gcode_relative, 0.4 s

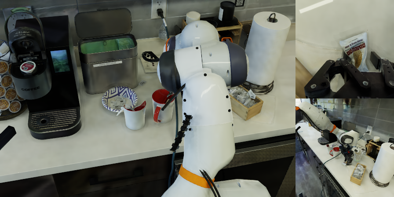R 615 -148 12, -23 1 -97, 26 97 -5, 56. Camera -376 210 974, 74 -11 -66, -15 -99 0

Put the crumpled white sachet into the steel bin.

G91 G1 X0.3 Y0.1 Z0.8 A-0.1 B-0.2 C0.1 S0.4
